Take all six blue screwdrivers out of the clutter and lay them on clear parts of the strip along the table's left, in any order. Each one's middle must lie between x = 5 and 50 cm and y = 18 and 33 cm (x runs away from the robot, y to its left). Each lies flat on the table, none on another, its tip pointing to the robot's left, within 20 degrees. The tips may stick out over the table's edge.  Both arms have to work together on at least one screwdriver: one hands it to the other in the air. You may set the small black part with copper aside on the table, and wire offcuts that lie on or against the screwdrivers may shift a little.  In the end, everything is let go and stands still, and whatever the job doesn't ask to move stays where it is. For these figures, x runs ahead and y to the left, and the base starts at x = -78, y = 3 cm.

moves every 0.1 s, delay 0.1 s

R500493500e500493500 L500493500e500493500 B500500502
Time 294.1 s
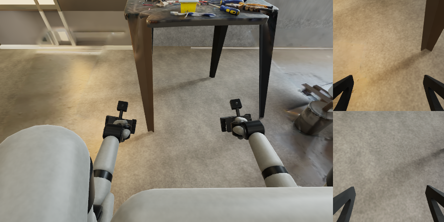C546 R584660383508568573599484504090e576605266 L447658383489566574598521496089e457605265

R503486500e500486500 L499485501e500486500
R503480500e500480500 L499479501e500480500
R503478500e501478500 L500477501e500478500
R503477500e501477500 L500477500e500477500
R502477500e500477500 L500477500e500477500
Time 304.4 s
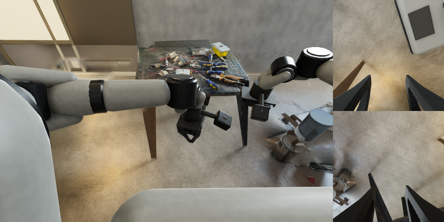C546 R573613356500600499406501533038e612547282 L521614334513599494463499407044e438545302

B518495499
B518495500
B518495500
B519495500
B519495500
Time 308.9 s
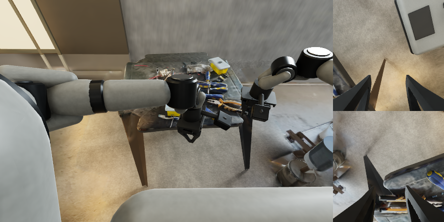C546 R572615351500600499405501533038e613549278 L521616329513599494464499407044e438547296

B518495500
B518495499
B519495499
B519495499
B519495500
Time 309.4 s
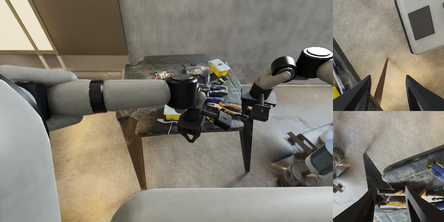C546 R573612352500600499405501532038e613545279 L522613330513599494464499407044e438544297

B518495500
B518495499
B518495499
B518495500
B518495500
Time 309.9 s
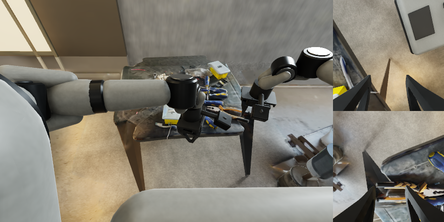C546 R572614358500600499406501533038e612548284 L521615335513599494464499407044e438546303

B519495499
B519495499
B519495499
B518496500
B518496500
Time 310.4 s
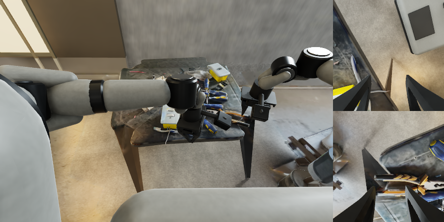C547 R574614350500600499406501534038e614547276 L523615328513599494463499407044e439546296

B518496499
B518495499
B518495499
B518495500
B519495500
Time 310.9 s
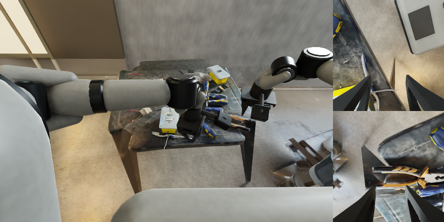C546 R573613353500600499405501533038e613547279 L521614330513599494464499407044e438545298

B519495499
B519495499
B519495499
B518495500
B518495500
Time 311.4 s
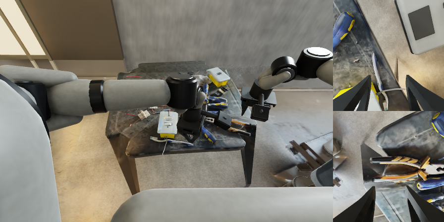C546 R574614354500600499405501533038e614547280 L522615331513599494464499407044e439546299

B518495499
B518495499
B519495500
B519495500
B519495499
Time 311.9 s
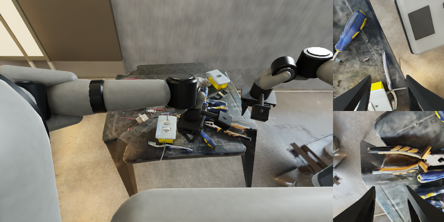C546 R574614352500600499406501533038e614548278 L523616329513599494464499407044e440546297

B519495499
B518495499
B518495500
B518495500
B518496499
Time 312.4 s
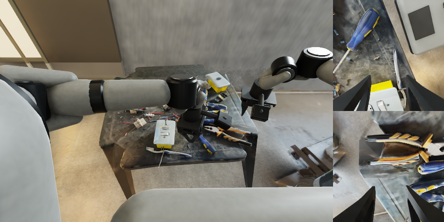C546 R574614353500600499406501534038e613547279 L522615331513599494463499407044e439546300

B518496499
B518496500
B519495500
B519495499
B519495499
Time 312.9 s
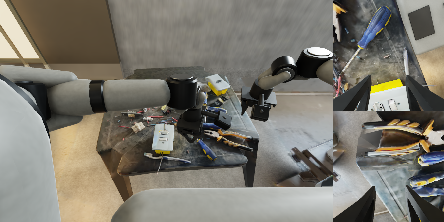C546 R574614352500600499406501533038e614547278 L523615330513599494463499407044e440546299

B519495499
B518495500
B518495500
B518495499
B518495499
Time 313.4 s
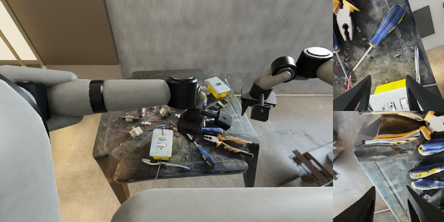C546 R572612351500600499405501532038e612546277 L520613328513599494464499407044e437544296

B518495500
B518495500
B519495499
B519495499
B519495500
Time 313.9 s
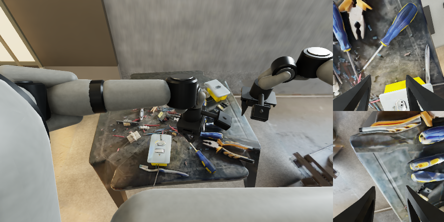C546 R573614352500600499406501533038e613547278 L522615330513599494463499407044e438546298

B518495500
B518495499
B518495499
B518495500
B519495500
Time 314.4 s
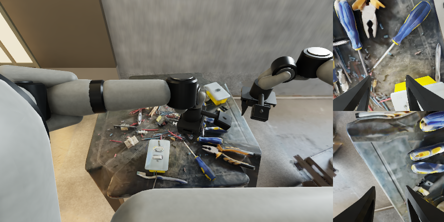C546 R573618351500600499406501534038e613552277 L522620329513599494463499407044e438551297

B519496499
B519496499
B518495499
B518495500
B518495500
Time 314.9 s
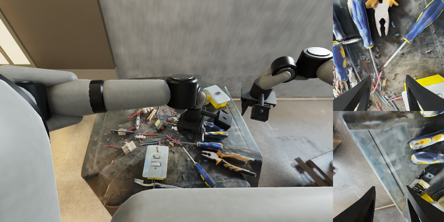C546 R573610355500600499405501532038e613544281 L522612332513599494464499407044e439543300

B518495499
B519495499
B519495500
B519495500
B518495499
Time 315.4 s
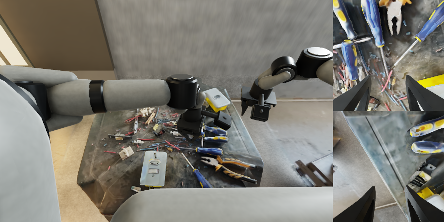C546 R576616353500600499406501533038e616549279 L525617331513599494464499407044e441548299

B518495499
B518495499
B518495499
B519495500
B519496500
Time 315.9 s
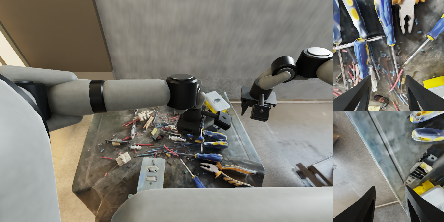C546 R576613354500600499405501532038e616547281 L525615332513599494464499407044e442545299

B519496499
B518496499
B518495500
B518495500
B518495499
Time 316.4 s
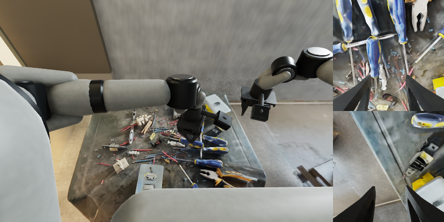C546 R573612352500600499405501531038e614545279 L522613329513599494465499406044e439544295

B514496499
B509497500
hold
hold
hold
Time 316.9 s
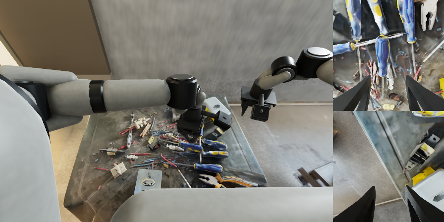C545 R576609354500600499405501533038e616543280 L525611331513599494464499407044e442541299

hold
L502506501
L504513502
L508523504501501500500
L510529502
L509526500
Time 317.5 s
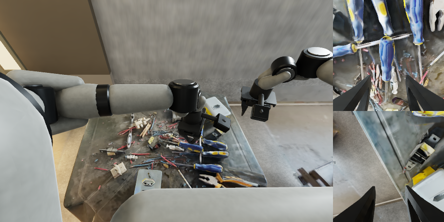C545 R576609354500600499405501533038e616543280 L526617333512599495464499407044e444545299

L506519500
L504516500
L502517500
L502518498
L502518499
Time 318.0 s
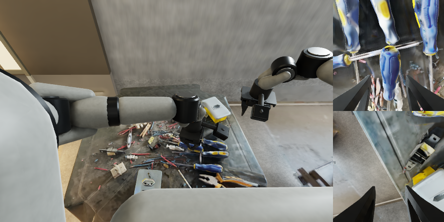C545 R576609354500600499405501533038e616543280 L527627334512599495464499407044e446551300

L502515499
L502512499
L502506499
L502502499
L502500500500501500460
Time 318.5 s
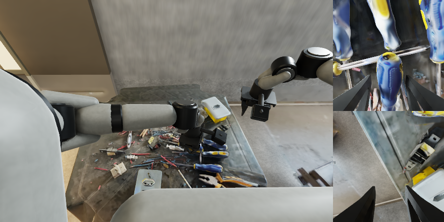C545 R576609354500600499405501533038e616543280 L527633333512599494464499407044e447554299

L502499500500501500460
L501499499500501500471
L501499499500501500475
L500499500500501500475
L500499499500500500475
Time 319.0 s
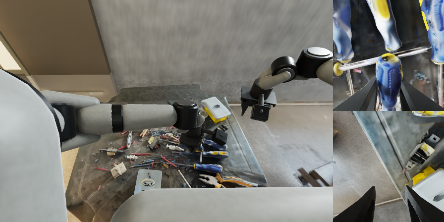C545 R576609354500600499405501533038e616543280 L528633333512599494463499407026e448554299

hold
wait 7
L500490500
L499482500
L496466504
L490454510500499501490
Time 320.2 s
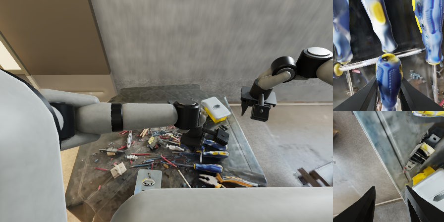C545 R576609354500600499405501533038e616543280 L528630332512599493462499408026e447552299

Re499488502 L472461528502494502490
Re499487502 L457476539503492503490
R501496502 L446491544502490504490
R501496502 L444497543501490504490
L448496543501491503490
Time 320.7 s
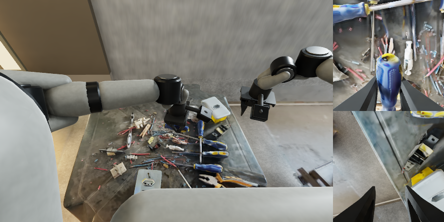C545 R575609354500600499405500532038e616541281 L514618345509600497470500405026e440543298

L449496542501491502490
L449496542502491502490
Re499490501 L448496541502491503490
R492503499500499500500e497493503 L448498540501491503490
R484501501502497499500 L449497542502491503490
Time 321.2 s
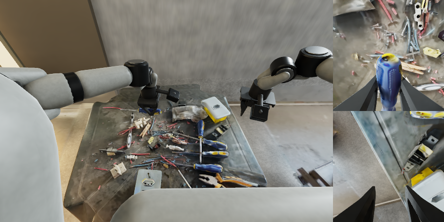C545 R575609354500600499405500532038e616539281 L488618366504600502486502401026e436540295

R464505501503495500500 L447498538502492503490
R446510497503492500500 L449499531501494502490
R435514495504491500500 L444503521501496501490
R432516495504491500500 L439506514
R439515494502492500500 L436510506
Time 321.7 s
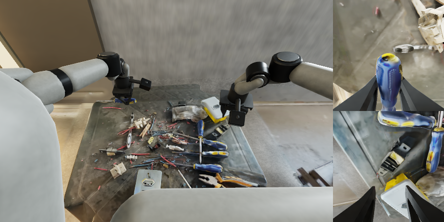C546 R554618351503600506403501525038e609549281 L456624380499600504496504400026e433546294

R447512494502492500500e479511518 L432511502
R464506497502495500500e485500513 L455520501
R477501500501497501500 L477528501
R490496504 L499527501
R496499501 L508519502
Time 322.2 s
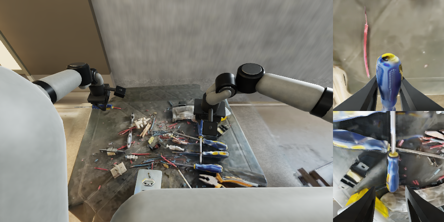C545 R537618352502600508401501515038e604550292 L433630383497600504500504400026e434546295

R498500500 L506509504
R497499500e499490503 L501503506
R497499499e499490503 L499501504
R498498500 L500497503
R498498500 L502496503
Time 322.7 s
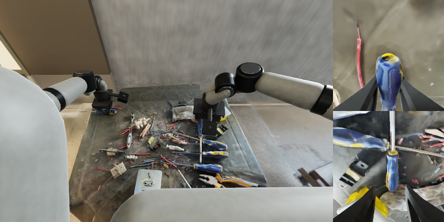C545 R537618352503600509401501515038e604549292 L435636383498600504499504400026e437550296

R498499498 L501496503
R498499499 L501496503
L501496503
L501496503
L500497502
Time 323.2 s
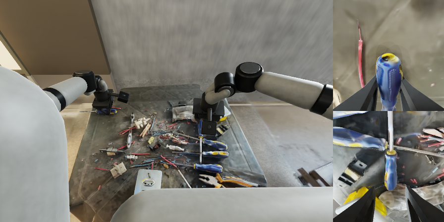C545 R537618352502600509401501515038e604549292 L435636383499600504499504400026e437550296

L500497501
L499498500
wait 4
L500499500500499500514
L500498500500499500510
L500498500500500500509
hold
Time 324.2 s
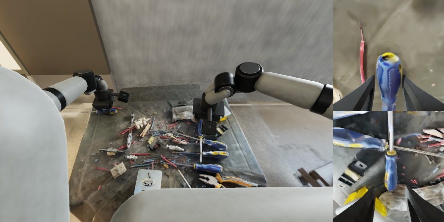C545 R537618352502600509401501515038e603548292 L435636384499600505499505400034e437550296

hold
hold
R499507500 L501492500
R499514501 L500484500
R499521501 L499472499
R499527498 L498463500
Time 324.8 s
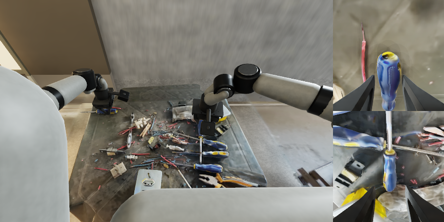C545 R536621354502599510401500516038e603550293 L436633383499600505499505400035e436548296

R499525498 L497460501
R499520498 L497462500
R499517498 L497474498
R499518498 L497483499
R499516497 L499492498
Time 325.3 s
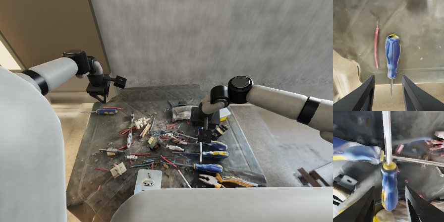C545 R536631354502599510401500516038e600555293 L435616385499600506499506400035e432541293

R500513497 L501498497
R499507497 L501500497
R500503498 L500499498
R500501498500500499463 L499499498
R500500498500500499463 L499499498
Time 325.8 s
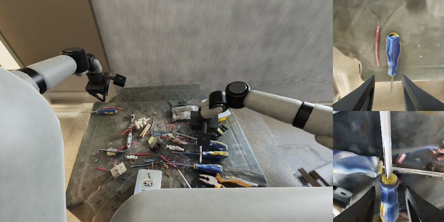C545 R536636354502600510401500516038e599558293 L435615385498600506499506400035e431540293

R500500498500499500478
R501501498500499500482
R502501499500500499482
R501500499500500499482
hold
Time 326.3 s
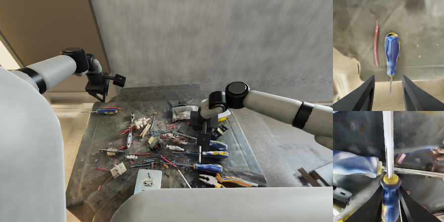C545 R536636354502599510401500516020e599558293 L435615384499600505499505400035e431540293

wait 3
R500492500
R500484501
R500468503 L508495497499499500516
R501455506 L515492493498497500516
R495449509509504509490 L530485489496495500509
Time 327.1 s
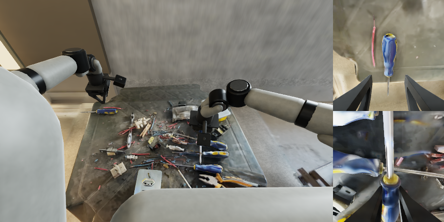C545 R535631351502600507401501515020e601556292 L437616382499600503501503400045e431539293

R489451511515509517490 L538477487496494500500
R488467507518513521490 L548471484495493500500
R487483505519514523490 L552470480494491500500
R485490501518513525490 L555469480494490500500
R485489502518513525490 L561469480494492500500
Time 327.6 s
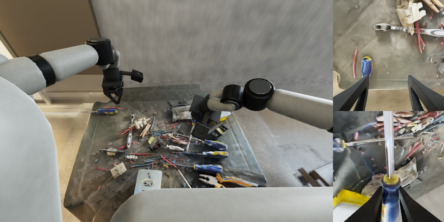C545 R527614354473589536412462528020e611553282 L456606373498600491517492402049e433533293

R484487503519514524490 L561469480494492500500e525474515
R482486502519513525490 L561469480494492499500e529471515
R480488499518512525490e495526484 L559466483496492500500
R482487501519513525490e489531487 L557467482495491500500
R480483504520513525490 L555475485495493500500
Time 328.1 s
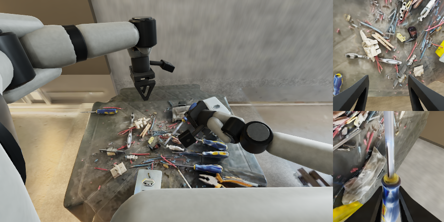C545 R520610355455559567441424527020e613563271 L482594363501598480532481407049e443524300

R479483504520513526490 L553480491496495500500e542479513
R479486501519512526490 L545486500498497500500e542481510
R480486501518512526490 L540487508501499501500
R484485503516511522490 L536492512
R488485505514510518490 L536496511
